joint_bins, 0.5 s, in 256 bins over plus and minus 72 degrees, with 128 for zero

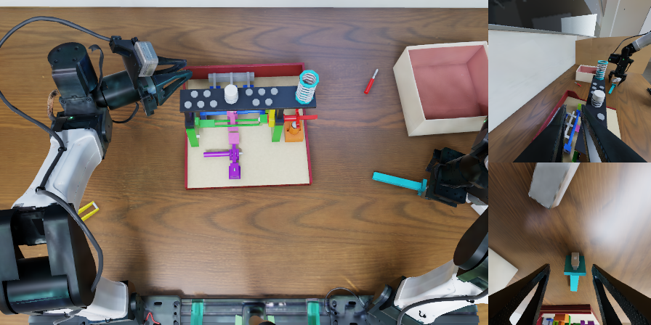R joints -31 103 61 -48 -10 76, 271 -383 36, 8 15 -99, -96 29 -4, 60. L joints 5 95 59 20 70 16, 417 133 261, 42 -90 -10, -91 -42 1, 21. Camera 24 27 900, 32 0 -95, 0 -100 0

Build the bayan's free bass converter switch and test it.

128 128 128 128 129 128 165 128 128 128 128 128 128 60
